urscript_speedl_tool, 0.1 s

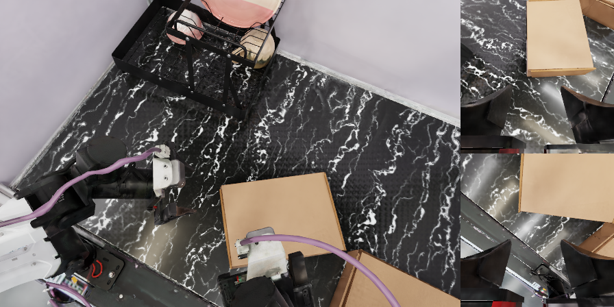R 52 580 -36, -14 84 53, 96 -1 27, 85. L -87 603 147, 90 44 9, 11 -1 -99, 85. Camera 750, -1 94 35, 100 1 0

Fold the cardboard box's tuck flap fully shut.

halt
